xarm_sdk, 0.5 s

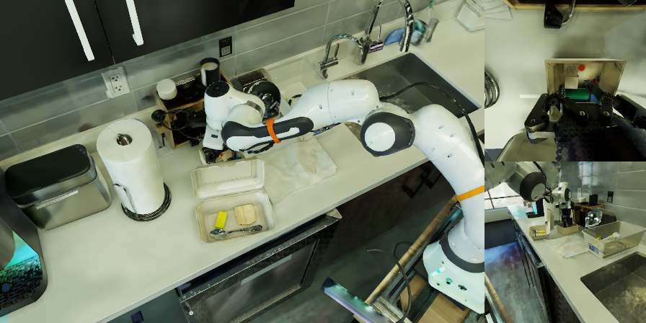R 740 229 31, -2 0 -100, -27 -96 1, 76. Camera 106 758 1164, 42 -41 -81, -70 -72 0
arm.set_servo_cartesian([739.8, 229.4, 30.7, 179.5, 1.2, -15.6])
arm.set_gripper_position(731)

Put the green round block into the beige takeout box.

arm.set_servo_cartesian([734.0, 232.7, 27.1, 180.1, 0.0, -16.0])
